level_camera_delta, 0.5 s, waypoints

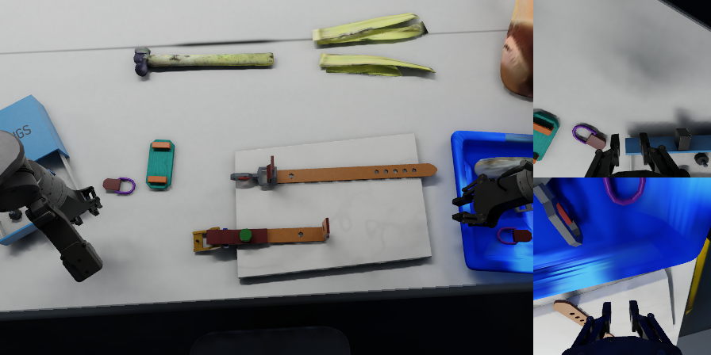R 341 784 171, -42 90 -6, -18 -15 -97, 22. L -316 777 160, 1 100 -1, -84 0 -54, 25. Camera 850, 0 96 28, 100 0 0

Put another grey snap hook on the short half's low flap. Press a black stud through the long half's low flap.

R598503516518461492499 L453502504499448501499
